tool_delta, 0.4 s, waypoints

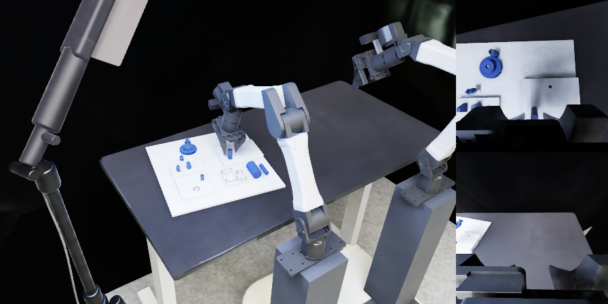R 472 651 1312, -41 64 65, 84 0 54, 74. L 7 832 1163, -14 92 38, 93 0 36, 40. Camera 886, 0 58 81, 100 0 0

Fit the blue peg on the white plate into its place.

R500500500500500500500 L500500502500500500499
